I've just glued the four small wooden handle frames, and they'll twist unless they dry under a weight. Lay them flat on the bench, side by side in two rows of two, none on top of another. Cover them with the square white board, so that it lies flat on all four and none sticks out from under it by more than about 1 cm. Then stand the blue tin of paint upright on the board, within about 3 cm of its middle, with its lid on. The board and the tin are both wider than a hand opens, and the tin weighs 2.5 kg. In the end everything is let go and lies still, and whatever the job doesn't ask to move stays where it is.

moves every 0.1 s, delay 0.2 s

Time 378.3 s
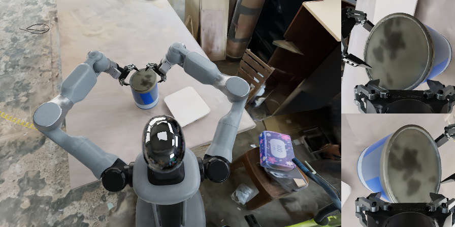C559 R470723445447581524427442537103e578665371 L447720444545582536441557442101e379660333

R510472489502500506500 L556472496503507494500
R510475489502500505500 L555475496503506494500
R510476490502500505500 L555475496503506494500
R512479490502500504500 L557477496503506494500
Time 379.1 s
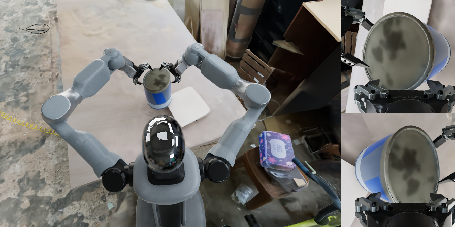C559 R492718441448581528431441542103e596666361 L470717442547582532436557448101e388656339

R514483492502500504500 L557479494502506493500e513498513
R513482492502500504500 L557479494502506494500
R513483492503500504500 L557480493502506494500
R512483492503500504500 L555479493502506494500
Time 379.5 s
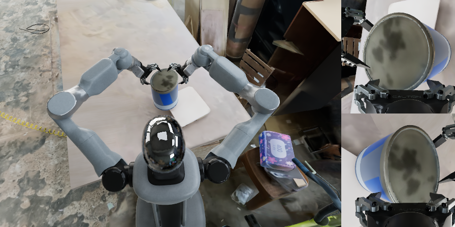C559 R504718440450581530433442545103e604667355 L482717441548582530435557450101e392654344

R513483492502500504500 L555479493502506493500
R513483493502500504500 L556479493502506493500
R513483494503501504500 L556479493502506493500
R513483494503501504500 L556479493502506494500
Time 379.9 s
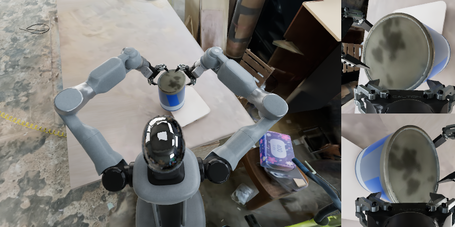C559 R517718438451581532435441548103e612670347 L495718440549582528433557453101e399653348

R514483494503500504500 L556479492502506494500
R513484494503500504500 L555479492502506493500
R512484494503500503500 L554479491501506493500
R509485495502500503500 L551480492501505493500
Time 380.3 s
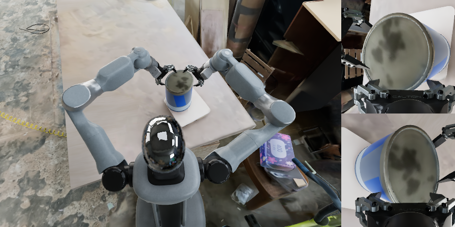C559 R529718436452581535436441550103e617672341 L506718439550582526430557456101e406652352

R506486496502499504500 L548481492501505493500
R500488496503499504500 L542484492501504493500
R497490497503499504500 L539485492501504493500
R491491497503499504500 L533486492501504493500e504505506
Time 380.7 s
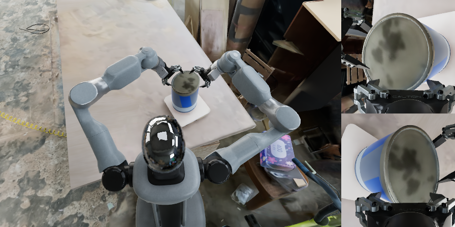C559 R536719435453581536437441551103e620674337 L514718438551582525430557457101e410653355

R487492498502498504500 L529486493501503493500e502506505
R483491499502498504500 L525485493502503494500
R482490499503497504500 L524484493502503494500
R482489499503497504500 L525484493501503494500
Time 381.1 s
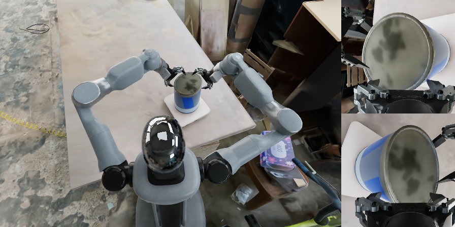C559 R538721434454581536438442552103e622675335 L516721438551582525430557457101e411654356

R483490499503498504500 L525485493501503494500
R483490499502498505500 L525485493502503494500
R483490499502497505500 L525485493502503494500
R483489499503497505500 L525486492501503493500
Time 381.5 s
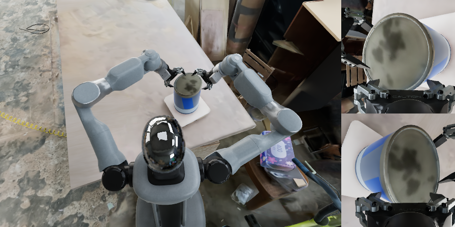C559 R538723434454581536437442552103e622676335 L516722438551582525430557458101e411655357

R483487500503498505500 L525486493501503493500
R483488499502498504500 L524488492500503494500
R484490497502498503500 L523490490500504495500
R485492496501498503500 L521492489500503496500
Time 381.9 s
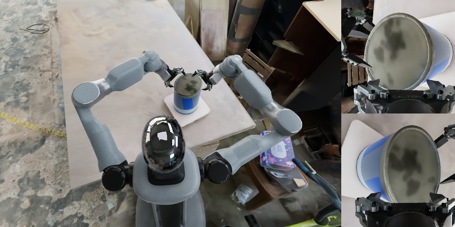C559 R538724434454581536438442552103e622676335 L516722438552581525430558458101e410655357

R486494495501497503500 L520494489499503496500
R488496496500498502500 L518496489499503497500e501505504
R490498496 L516498489499503498500e501506504
R492499496 L515498490499503498500
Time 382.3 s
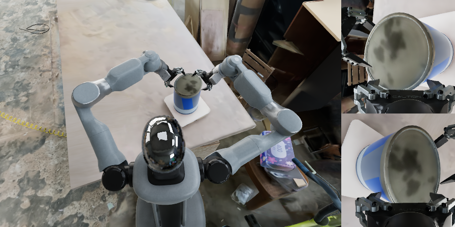C559 R538724434454581536438441552103e622676335 L516722439552581526430558458101e410656357

R495500496500499501500 L513498491499503498500
R497501497 L511499492499502498500
R498502497499499500500 L509499493
R501503498499500499500 L508500494499501499500
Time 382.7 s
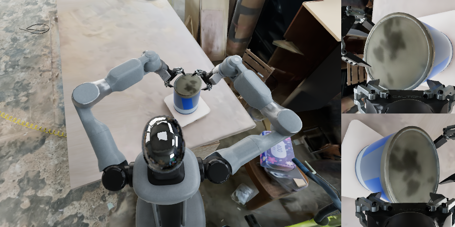C559 R537724434453581536438441551103e622676335 L515723439551582526430558458101e410657357

R505504500 L507499495
R509503500 L504499495
R512503500 L502498494
R519497500 L494492495
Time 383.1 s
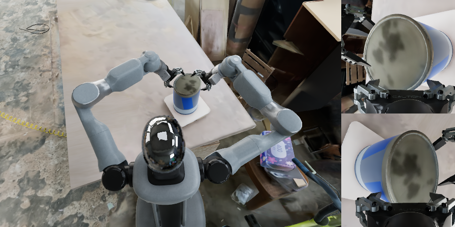C559 R537724433453581536437441551102e623676334 L515723439551582526430557457101e409657357

R524491500499502499500 L488487496
R533477501500508500500 L475475501500494500500
R539467501500513500500 L466467503500488500500
R535466501501513500500 L470466502500488500500
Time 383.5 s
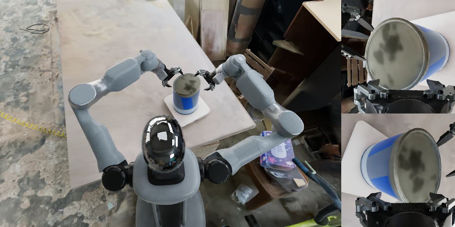C559 R547718432456582537440442555102e624676331 L507716438551582527433558454101e405655353

R528471501500511500500 L476474500500490500500
R517486500500506500500e502493492 L489487499500495500500
R509495501e501494494 L497496499
R506503500 L501502499
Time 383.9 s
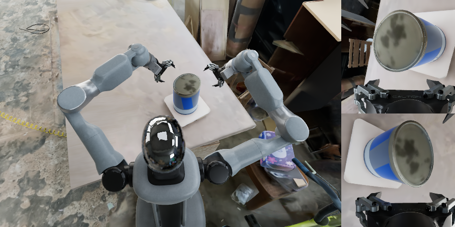C559 R554708432460581543447441561102e626676328 L499707439548581534439558447101e401651348

R504503500 L501502499
R503502500 L501502499
R504503500
R503502500
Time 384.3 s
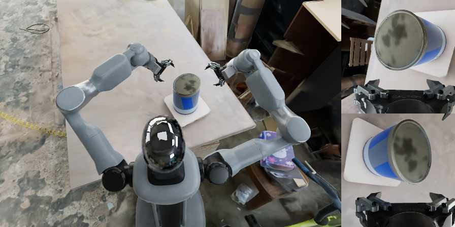C559 R555709432460581543447441561102e626674326 L499707439548581533438558447101e401651348

R502501500
hold
hold
hold
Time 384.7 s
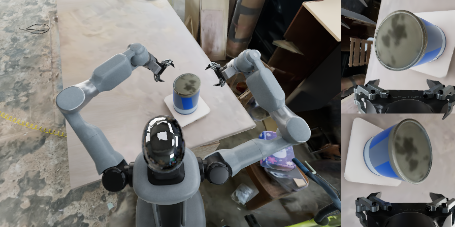C559 R555709432460581543447441561102e626675326 L500707439548581533438558447101e401651348

hold
hold
hold
hold
